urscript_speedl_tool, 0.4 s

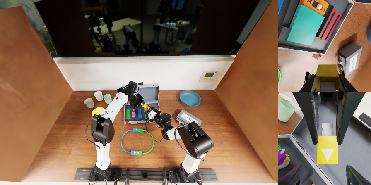R 50 703 473, -62 4 78, 63 -56 53, 46. L 15 677 493, 57 80 17, 64 -56 53, 24. Camera 878, -2 74 68, 100 2 0

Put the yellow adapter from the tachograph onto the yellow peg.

speedl(in_tool([-0.055, 0.030, -0.098, -0.37, -0.45, 0.47]), a=5) # right
rq_move(129) # right
speedl(in_tool([0.045, -0.029, 0.010, 0.26, 0.14, 0.26]), a=5) # left
rq_move(255) # left
